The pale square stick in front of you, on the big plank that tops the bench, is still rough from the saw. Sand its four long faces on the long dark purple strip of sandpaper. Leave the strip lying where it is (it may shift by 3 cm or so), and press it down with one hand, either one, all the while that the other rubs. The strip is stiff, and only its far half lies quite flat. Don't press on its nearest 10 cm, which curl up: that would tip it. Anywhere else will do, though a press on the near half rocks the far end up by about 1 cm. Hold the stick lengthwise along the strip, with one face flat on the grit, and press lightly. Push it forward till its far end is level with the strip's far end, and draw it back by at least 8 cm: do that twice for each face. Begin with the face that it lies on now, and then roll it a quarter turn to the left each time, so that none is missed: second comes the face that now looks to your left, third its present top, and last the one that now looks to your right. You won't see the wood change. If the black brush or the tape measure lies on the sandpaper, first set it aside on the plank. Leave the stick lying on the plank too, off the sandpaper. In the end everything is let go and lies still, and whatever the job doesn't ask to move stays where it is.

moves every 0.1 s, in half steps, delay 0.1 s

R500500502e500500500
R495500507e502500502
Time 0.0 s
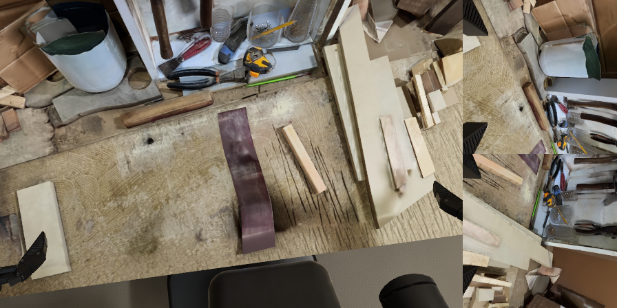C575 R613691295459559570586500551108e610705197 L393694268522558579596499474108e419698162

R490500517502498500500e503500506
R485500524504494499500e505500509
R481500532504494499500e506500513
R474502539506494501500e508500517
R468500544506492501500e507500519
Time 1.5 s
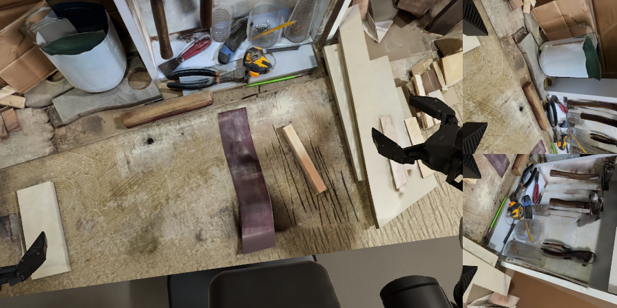C575 R583692326446546570577494563108e617704212 L393694268522558579596499474108e419698162

R415510532501494506500e513492534
R417514527499494506500e513490534
R419518519495496505500e515488534
R422524511494498503500e515486534
R426528506492500503500e514486532
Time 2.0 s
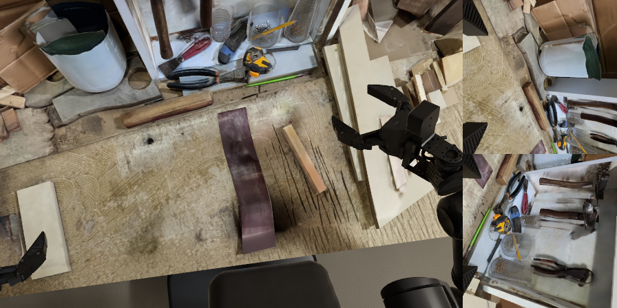C575 R560696335441544568575499566108e621701221 L393694268522558579596499474108e419698162

R433534501490500503500e512486530
R442540496488502500500e512486530
R449546489486504498500e512484528
R456550482484504496500e513484526
R465554479483506494500e511484526
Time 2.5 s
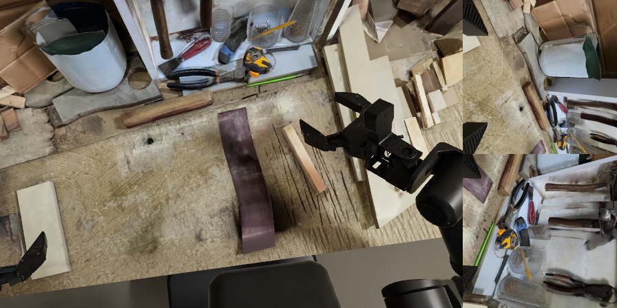C575 R546706334443551565578507562108e624697229 L393694268522558579596499474108e419698162

R473556476483506492500e511484524
R482556471483506492500e511484522
R492558469481508489500e510484518
R501560466482508487500e509484519
R505556466482508485500e510484518
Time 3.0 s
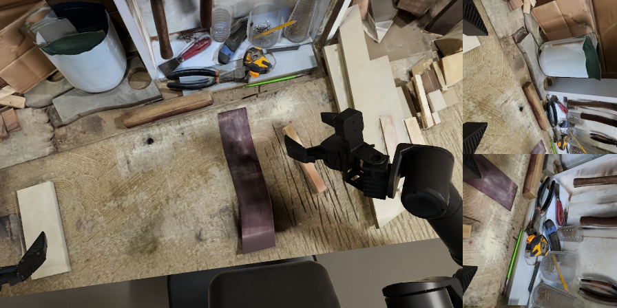C575 R541720327453565560583510555108e627693234 L393694268522558579596499474108e419698162

R511554463482508485500e508484517
R517550466484506486500e508484513
R521548465484506486500e509486511
R523540467486506484500e507488511
R522536471488506486500e505488511
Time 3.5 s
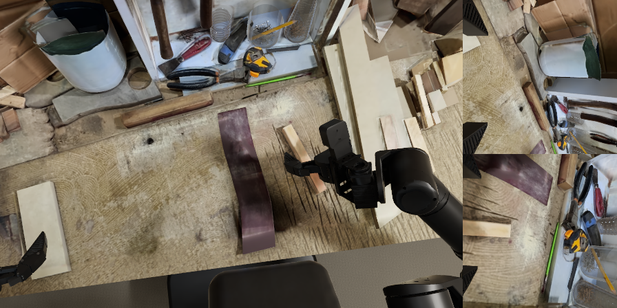C575 R545732319465578552588507548108e629690237 L393694268522558579596499474108e419698162

R522530475490506488500e505490509
R521526477490504488500e505492507
R517518480491502491500e503494506
R512512488495502493500e503494505
R507508493e502496502
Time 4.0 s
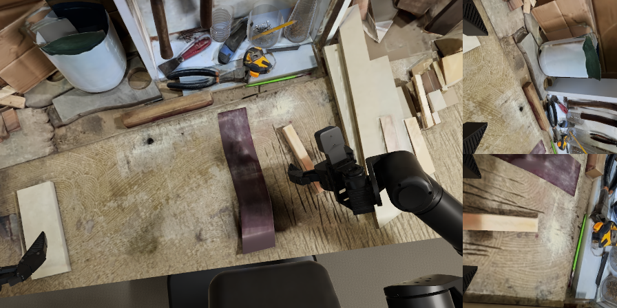C575 R550740312477586545590501543108e630688239 L393694268522558579596499474108e419698162

R504504499e502498500
hold
hold
hold
hold
R495508503500500498460
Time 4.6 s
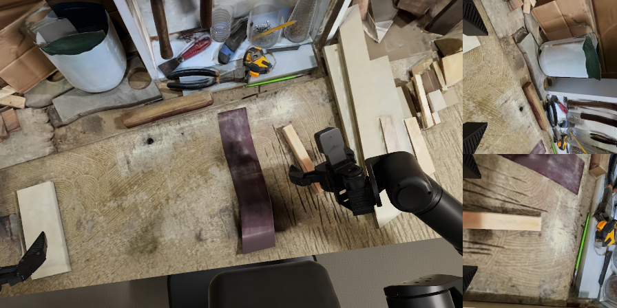C575 R551740311478587545590501543108e630687239 L393694268522558579596499474108e419698162

R493516507500500500460
R489518507500500502460
R491518507500502500468
R489516505500500500484
R492510503500500500492
